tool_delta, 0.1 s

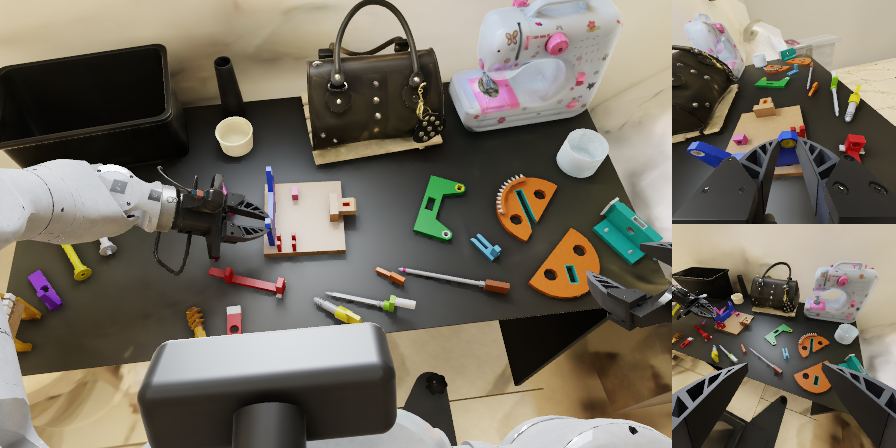R 362 580 281, -36 59 72, 90 2 44, 89. L -127 780 464, 86 50 13, 5 17 -98, 27. Camera 856, 0 86 51, 100 0 0

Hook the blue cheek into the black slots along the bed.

L500497500501500500473
